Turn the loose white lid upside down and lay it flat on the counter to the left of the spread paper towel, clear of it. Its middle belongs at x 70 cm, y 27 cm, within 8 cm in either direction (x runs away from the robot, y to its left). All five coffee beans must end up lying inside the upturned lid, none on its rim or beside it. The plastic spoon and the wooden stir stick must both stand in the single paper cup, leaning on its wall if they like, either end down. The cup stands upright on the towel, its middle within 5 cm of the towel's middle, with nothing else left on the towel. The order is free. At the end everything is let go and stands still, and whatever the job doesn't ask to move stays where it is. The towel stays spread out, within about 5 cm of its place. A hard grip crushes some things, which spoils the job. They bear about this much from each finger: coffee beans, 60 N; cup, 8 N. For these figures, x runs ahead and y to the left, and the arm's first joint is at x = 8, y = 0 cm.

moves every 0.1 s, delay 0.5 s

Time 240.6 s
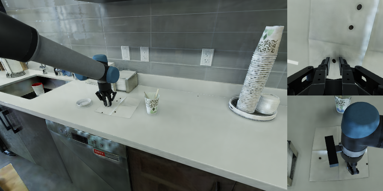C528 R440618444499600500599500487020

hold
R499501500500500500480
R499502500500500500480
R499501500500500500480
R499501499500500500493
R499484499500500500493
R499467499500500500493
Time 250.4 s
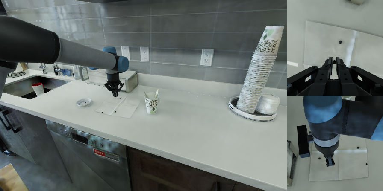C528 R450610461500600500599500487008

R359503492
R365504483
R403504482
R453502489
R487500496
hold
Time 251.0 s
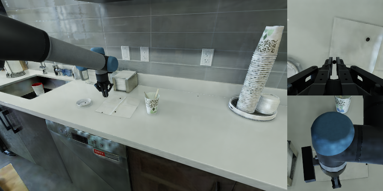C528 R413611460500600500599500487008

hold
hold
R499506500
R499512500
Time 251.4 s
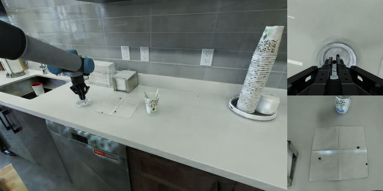C528 R396611457500600500599500487008

R499514500
R499513499
R499511499
R499510499
R499508499
R499505499499500500514
R499504499499500500512
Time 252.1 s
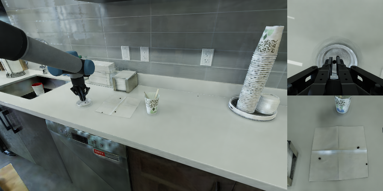C528 R396614457500600501599500487008

R499485499499500500512
R499466500
R499469500
R499485501
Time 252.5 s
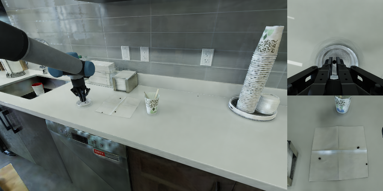C528 R396615457500600501599500487008

hold
hold
hold
hold
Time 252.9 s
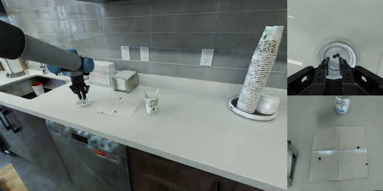C528 R395607456500600500599500486020

R516501507
R558505522
R612512535
R650518536
R605514520
R594514510
R566511503
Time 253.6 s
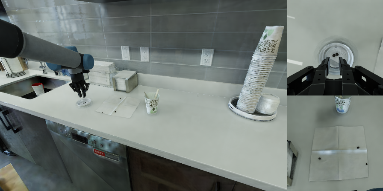C528 R407607461500600500599500487020

R557510502
R516505499
R501503499
R501503499
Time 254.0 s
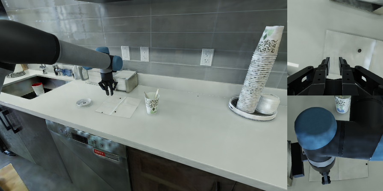C528 R441611469500600500599500487020

R501503499
R501503499
R501502500
hold
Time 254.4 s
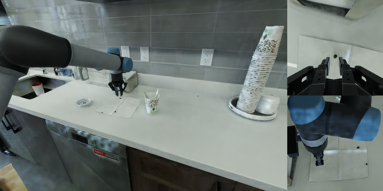C528 R455613469500600500599500487020

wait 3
R500506501
R502516504
R502520505
R501513504
R500504502
hold
hold
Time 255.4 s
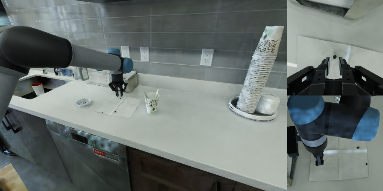C528 R456617470500600500599500487020

hold
R500500500500500500480
R500501500500500500480
R499500500500500500480
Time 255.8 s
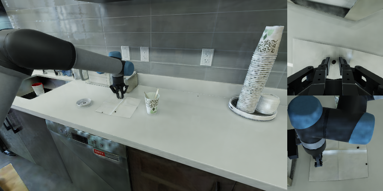C528 R456619471500600500599500487020

R499500500500500500493
R499483500500500500492
R499466500500500500492
R500468500
R500483501
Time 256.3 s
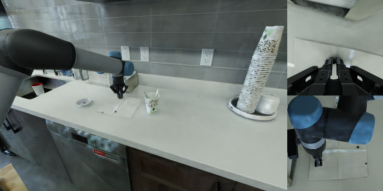C528 R456618471500600500599500487008

R500495501
R500496501
R500496501
R500497501
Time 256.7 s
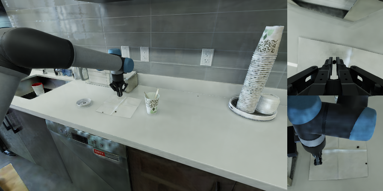C528 R456611470500600499599500487008

R499498501
hold
hold
hold
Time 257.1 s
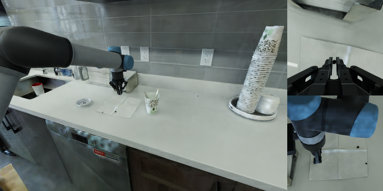C528 R456610470500600500599500487008

R482499498
R438500492
R386501480
R356503465
R404502472
R420503468
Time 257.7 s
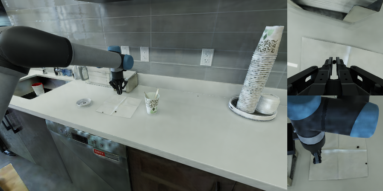C528 R452610470500600500599500486008

R446504475
R453504478
R488501494
hold
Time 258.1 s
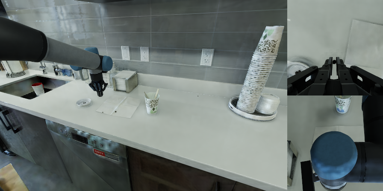C528 R413610461500600500599500487008

R500502499
R500502499
R500502499
R500502499
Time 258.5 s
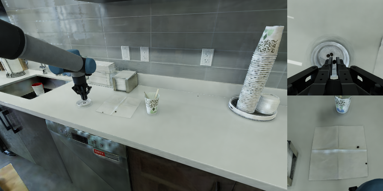C528 R399611455500600500599500487008

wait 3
R500507500
R500513500
R500514500
R500512500
R500510500
R500508499
R500505499
R500502499499500500514
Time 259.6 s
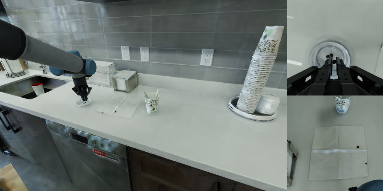C528 R399614455500600500599500487008

R500500500499500500512
R500482500499500500512
R500463500
R500467501
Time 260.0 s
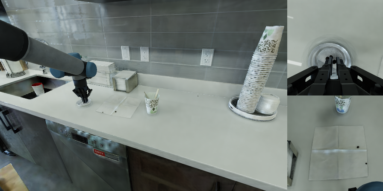C528 R399616455500600500599500487008

R500483501
R500497501
R500497501
R500497501
